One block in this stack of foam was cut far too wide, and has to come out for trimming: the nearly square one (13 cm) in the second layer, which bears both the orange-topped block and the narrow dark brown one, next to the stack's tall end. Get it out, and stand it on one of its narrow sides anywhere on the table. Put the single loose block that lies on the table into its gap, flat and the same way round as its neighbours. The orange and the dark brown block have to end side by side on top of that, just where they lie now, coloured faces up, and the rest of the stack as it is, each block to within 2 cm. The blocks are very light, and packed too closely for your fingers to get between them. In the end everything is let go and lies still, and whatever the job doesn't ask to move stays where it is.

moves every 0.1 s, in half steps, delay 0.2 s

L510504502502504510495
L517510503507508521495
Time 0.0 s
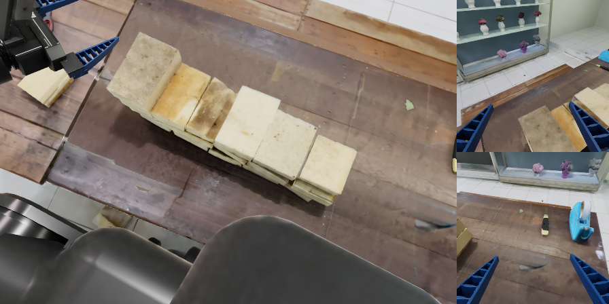C576 R631662244509557582599500490101e576639148 L451633336576527559561501421101e405644240

L536516506514518540487
L547524507518522554489e451446533
L555524506521528561483e445432543
L554534502521530565488
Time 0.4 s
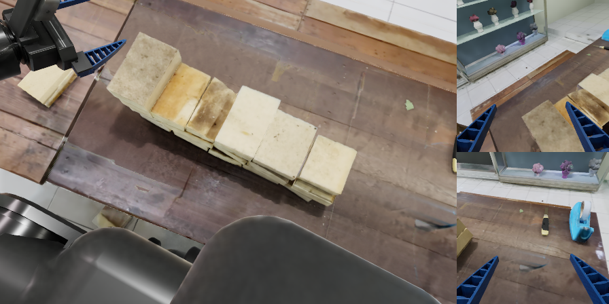C576 R631662244509557582599500490101e576639148 L457636338573541555550523417087e401638246

L555530506522534563482
L555528506523536560488
L553528505523538560483e484414582
L554530504520540559488e491402587
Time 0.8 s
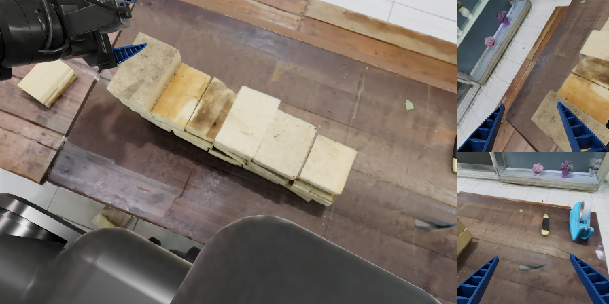C576 R631662244509557582599500490101e576639148 L468643340560564548513552415065e394624259

L552532503519544557483
L554530502520546555489
L550532504517548552485
L550530504515552548489e557450582
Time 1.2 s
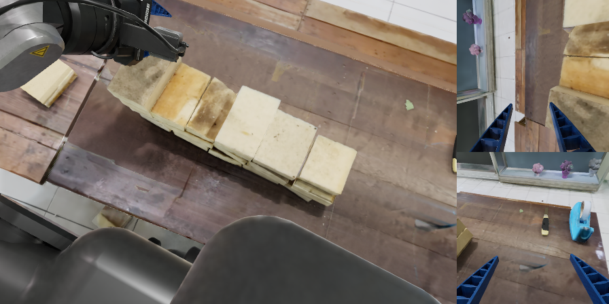C576 R631662244509557582599500490101e576639148 L479649340544579543465559427044e396609276

L550530504512556545486e563468570
L547530503508558542491
L548530498503560536488
L546530495498562534492
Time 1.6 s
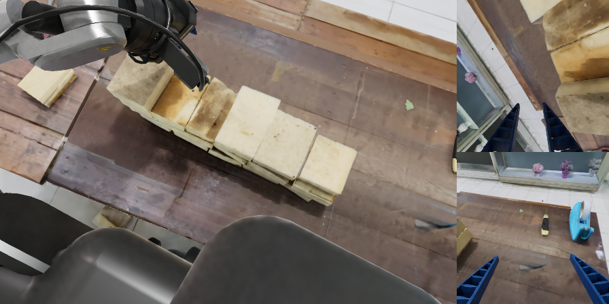C576 R631662244509557582599500490101e576639148 L488657340531589535422544456027e408602291

L541532494494562531490e567488542
L543532494493560529493e568482539
L538536496495558528492
L541544493495558528495
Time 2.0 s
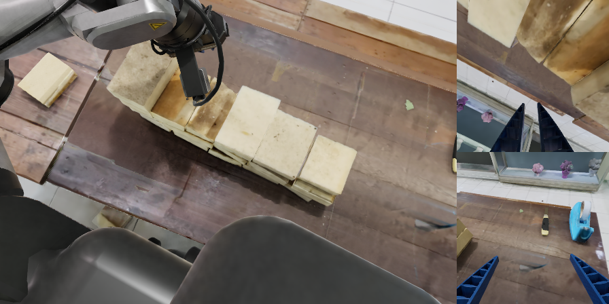C576 R631662244509557582599500490101e576639148 L496664339521596520402522498014e422603300

L536560492494552527495
L536570492495548524500e574504517
L525582491497530517496e555506510
L516588493498516510500
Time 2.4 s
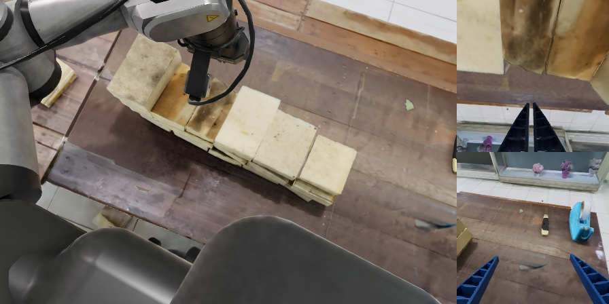C576 R631662244509557582599500490101e576639148 L504676338508599510407504537002e436606304

L506578493498508505500
L500564491
L498534496e504500500
L498512496e503490503
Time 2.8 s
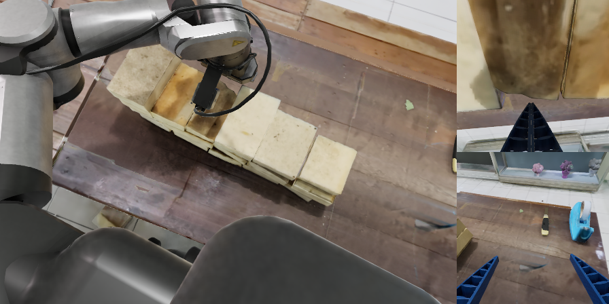C576 R631662244509557582599500490101e576639148 L506691337505599509410500543000e443609305

L499498503
hold
hold
hold
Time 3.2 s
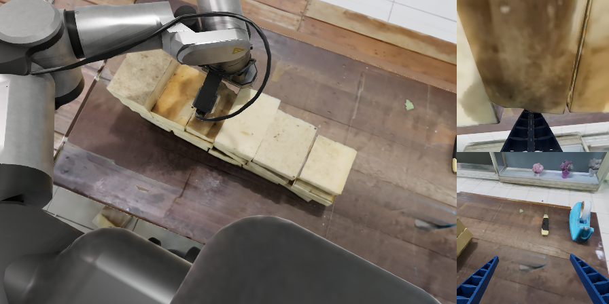C576 R631662244509557582599500490101e576639148 L506692336505600509410500544000e442609305

L492500486
L485500472
L475502459
L471502451e464480499
L472504453e471476500
L478502462
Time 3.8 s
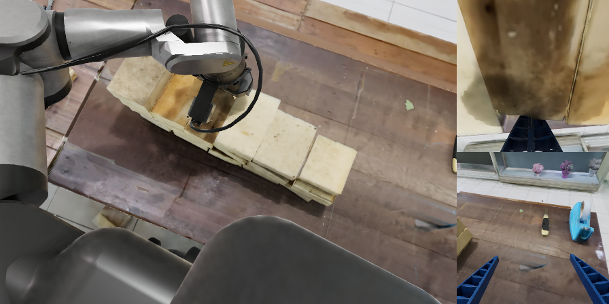C576 R631662244509557582599500490101e576639148 L503692328505599509410501543000e438607304

L488500479
L495502494
L498478501
L499456503
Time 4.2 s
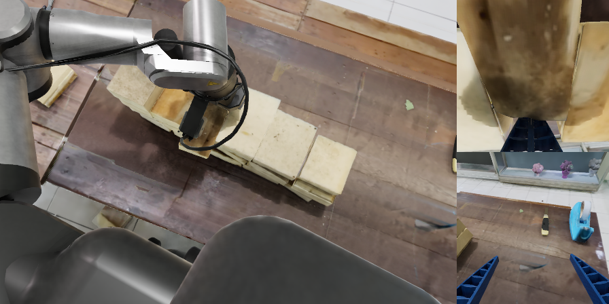C576 R631662244509557582599500490101e576639148 L500692324505599509410500544000e434604304

L499428498502500499514
L495418489502500499510e488438503
L482440455502498499540e475442498
L464468426500496500537
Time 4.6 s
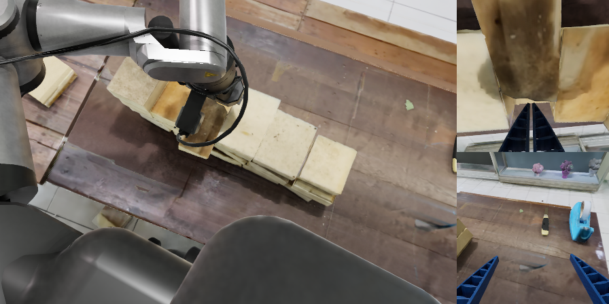C576 R631662244509557582599500490101e576639148 L499680322504600508410500543011e432599304

L449498396496496502540
L442512386499494503540
L455524411499498503540
L469528442498502501525
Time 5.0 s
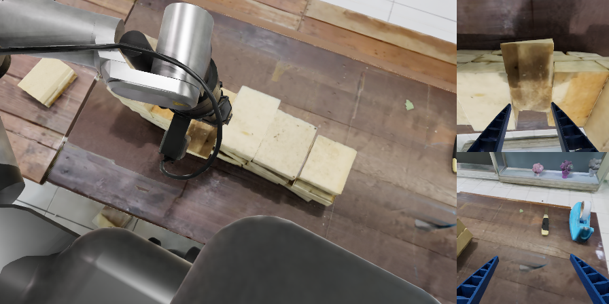C576 R631662244509557582599500490101e576639148 L490677303504600509407500538069e426592303

L484518474498500501510e497492499
L492506488e503488501
hold
hold
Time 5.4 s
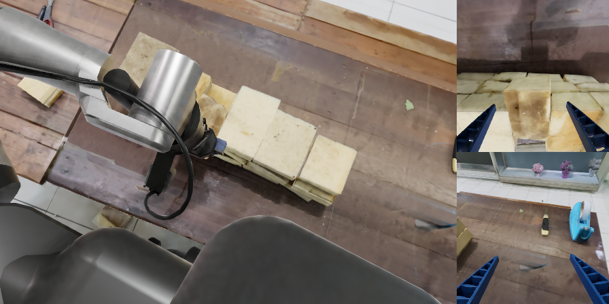C576 R631662244509557582599500490101e576639148 L487680296503600508408500539095e423592302

hold
L499514503
L499528503
L501546502
L503558501
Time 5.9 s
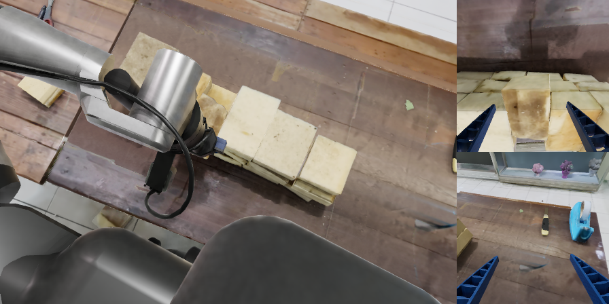C576 R631662244509557582599500490101e576639148 L487683297503600509408500538095e424593302

L502552499
L498542496e512514503
L499522498500500500460e511500504
L500506500500500500460
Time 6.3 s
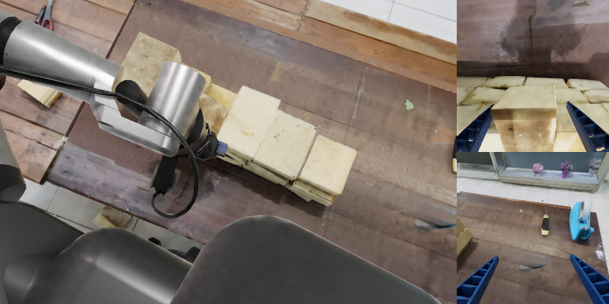C576 R631662244509557582599500490101e576639148 L487693297503600508408500538095e425598302

L504502500500502500470
L502502499500502500484
L502502499500500500485
L502500499500500500485
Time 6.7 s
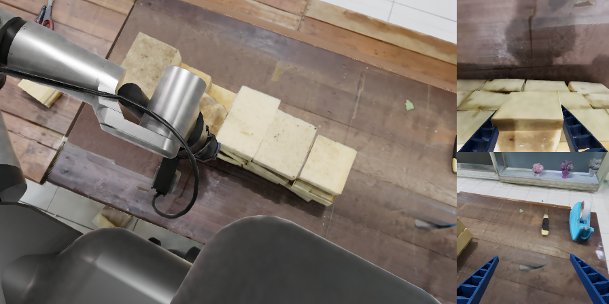C576 R631662244509557582599500490101e576639148 L487693297503600508408500538067e426597302

L502480499
L502458499
L502420504
L502394504
L519412509
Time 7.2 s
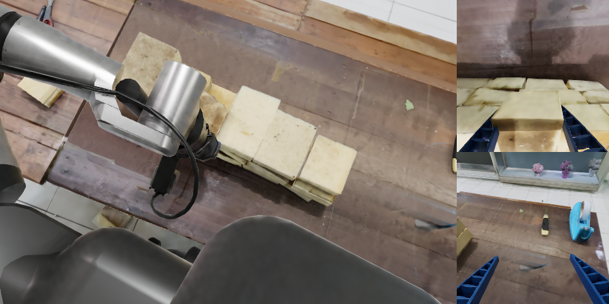C576 R631662244509557582599500490101e576639148 L486685296502600507407500538067e426593303

L535442509504504498490
L570476504502508499490
L599498501502510499490e598502528
L598514499499508498490e600502523
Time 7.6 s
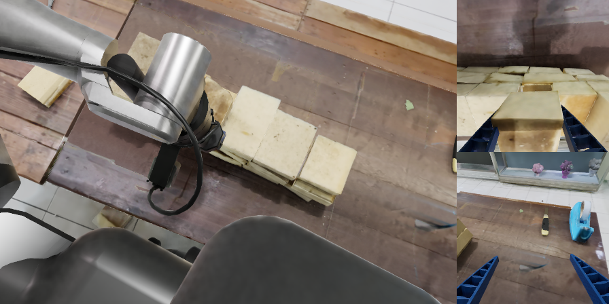C576 R631662244509557582599500490101e576639148 L493673297503600508409499540067e431587304

L580522503500508500490
L547534501
L522542499
L504528498e513502501
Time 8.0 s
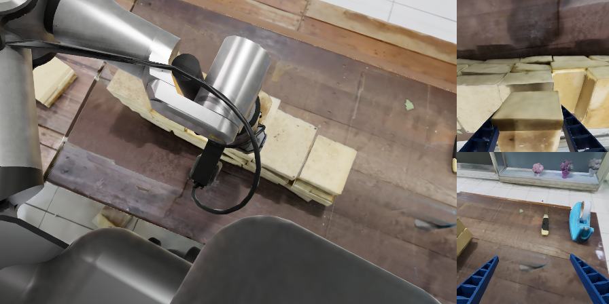C576 R631662244509557582599500490101e576639148 L510677297504600508411500545067e446589307

L499510498e507490501
hold
hold
hold
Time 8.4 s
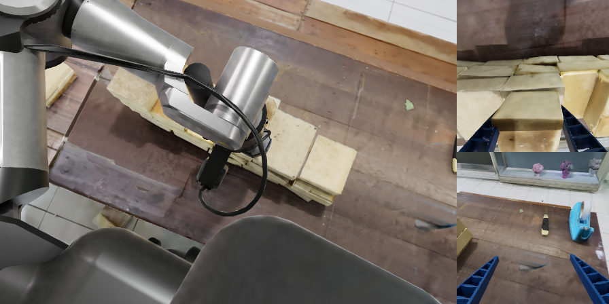C576 R631662244509557582599500490101e576639148 L511681297504600508411500546067e449590307

hold
L500498500500500500524
L500498500500500500524
L500478500502500499517
L498458496e498458496
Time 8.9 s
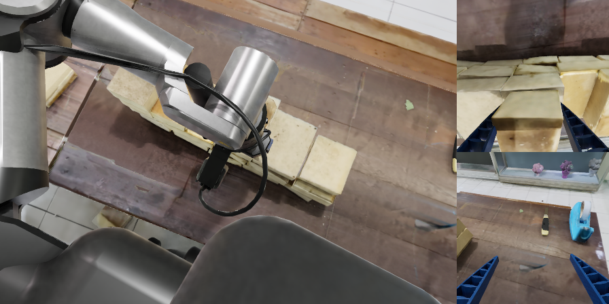C576 R631662244509557582599500490101e576639148 L511681297504600508411500545087e449588307

L498436501e493442494
L494422507
L488440536500500500481
L483464560500500500481
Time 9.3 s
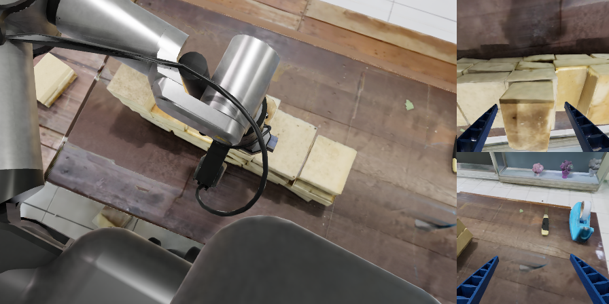C576 R631662244509557582599500490101e576639148 L509669297503600508411499545089e446582306

L469482595500496500460
L462490616498496501468
L461508627496494502460e474502496
L466522625496496502472e496514502
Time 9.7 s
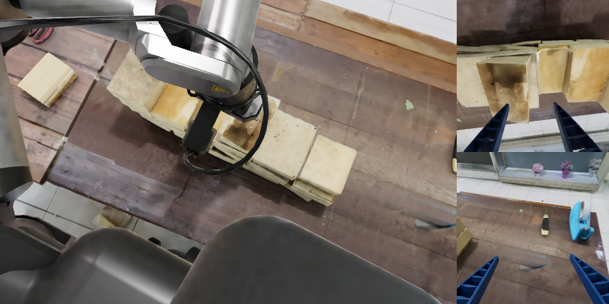C576 R631662244509557582599500490101e576639148 L504664315503600507411499546044e440579305

L474548613496496502476
L486572594495496502488
L488596556495498502489
L491606528496498502495
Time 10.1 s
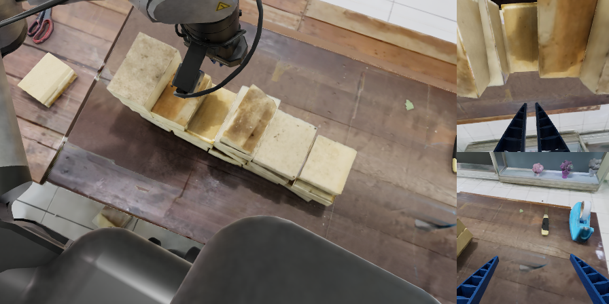C576 R631662244509557582599500490101e576639148 L499672339502600505410500544005e440584306

L491612504
L493608494
L493586490
L494564492
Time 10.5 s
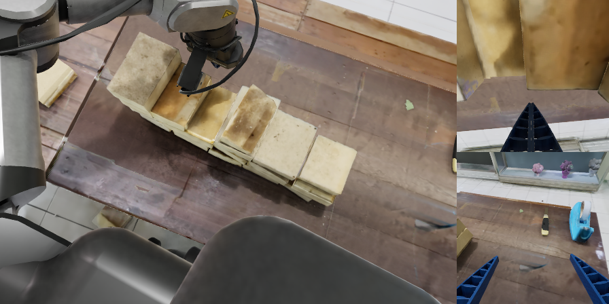C576 R631662244509557582599500490101e576639148 L498693343502600504410500543000e445594307

L498534495
L498514495e499516498
hold
L503502497
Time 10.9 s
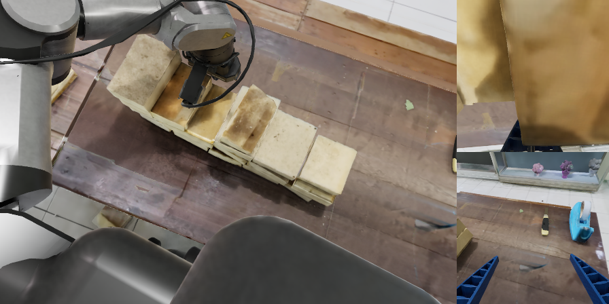C576 R631662244509557582599500490101e576639148 L497701342501600504410500543000e447600307

L503502497
L501502497
hold
hold
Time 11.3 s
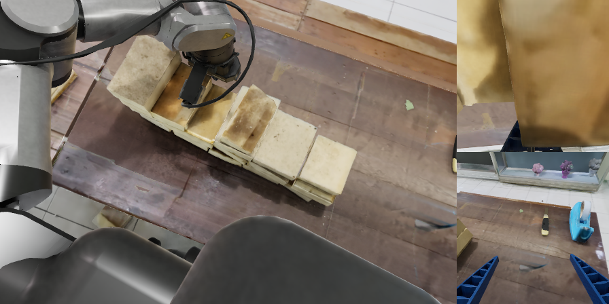C576 R631662244509557582599500490101e576639148 L498701342502600504410500543000e446600307

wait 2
L494500483
L484500465
L473502455
L469502450
L471502451
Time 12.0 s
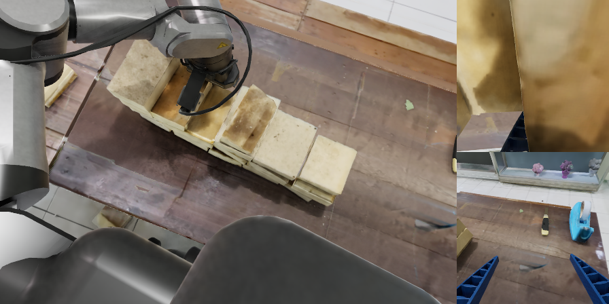C576 R631662244509557582599500490101e576639148 L496701336502600504410500543000e443599306

L475502459
L483502477
L492502493
L501480508
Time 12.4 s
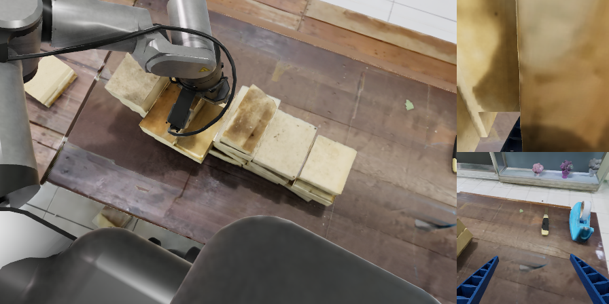C576 R631662244509557582599500490101e576639148 L491701328502600503410500544000e437597306

L507460515
L515416513
L514386507e481458497
L506396489504500498514e470458492
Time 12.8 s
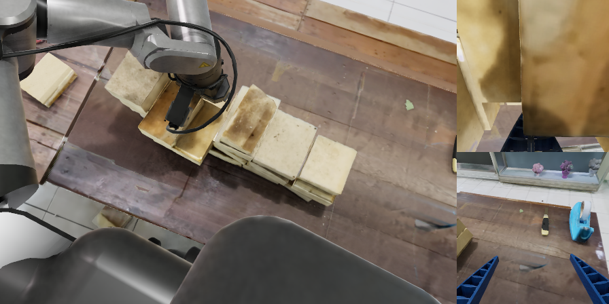C576 R631662244509557582599500490101e576639148 L492693329501600503410499544000e436593305

L495422469504502498510
L470458434507504501537
L454480413512504501530
L439498394512506503540
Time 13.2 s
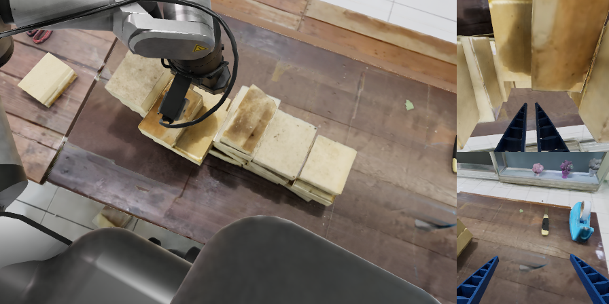C576 R631662244509557582599500490101e576639148 L491677322501600507410498544022e429586303

L435504389512506503538
L427514417508506503540
L424518449505504502529
L432520480503500503520
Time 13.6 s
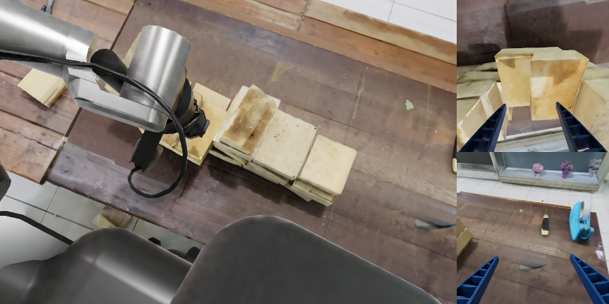C576 R631662244509557582599500490101e576639148 L478677302500599515413493548080e419582299

L442520498499500503510
L467512504
L485504500
hold
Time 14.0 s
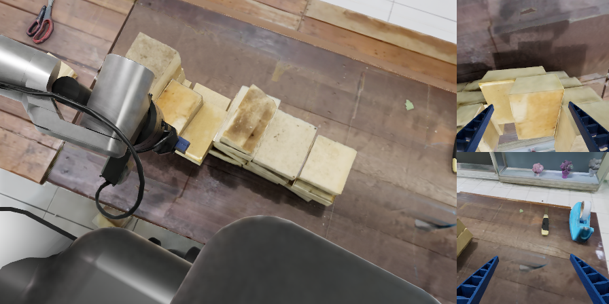C576 R631662244509557582599500490101e576639148 L467681300499599517413491548100e411581294

hold
L497514503
L499528507
L499546512
L499556513500502500500
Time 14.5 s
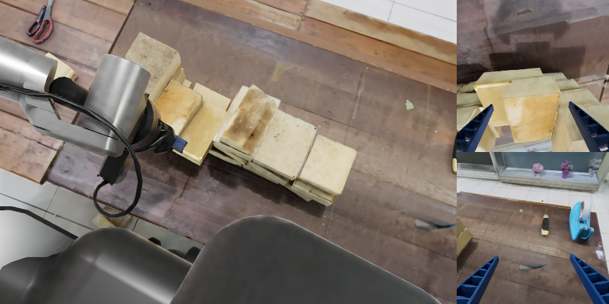C576 R631662244509557582599500490101e576639148 L467683302499599517413491548101e411582294

L496548511
L496538506
L500522504498500501463
L500508500498502501463
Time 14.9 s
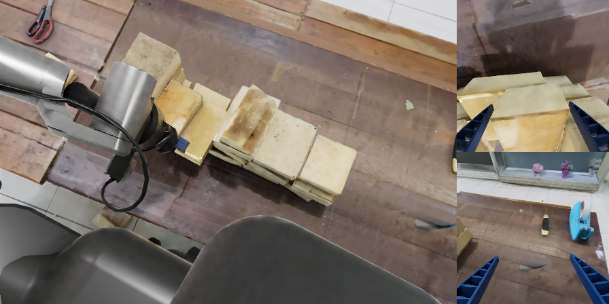C576 R631662244509557582599500490101e576639148 L467692304499598517413491549101e413587296

L499502498500500500476
L499502498500500500484
L499502498498500501484
L499500498498500501484
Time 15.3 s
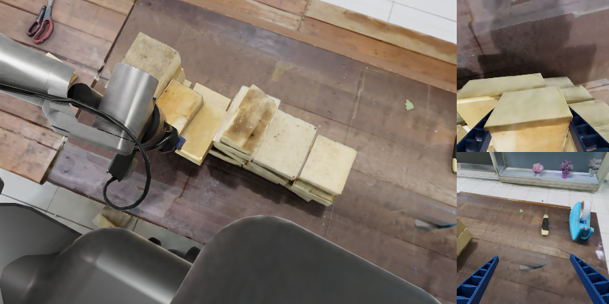C576 R631662244509557582599500490101e576639148 L467693305499599517414491550080e413588296

hold
hold
hold
L510482493
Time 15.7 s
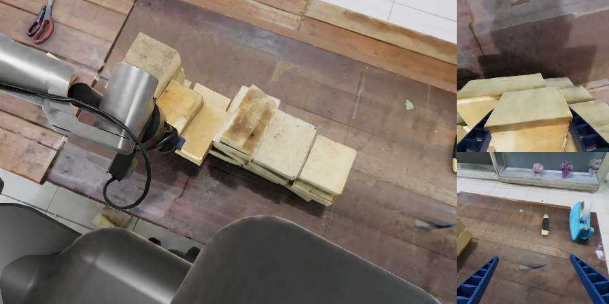C576 R631662244509557582599500490101e576639148 L467693304499599517414491550079e414587296

L521464488
L532420494
L532386499
L525376511
L516378515505500496490
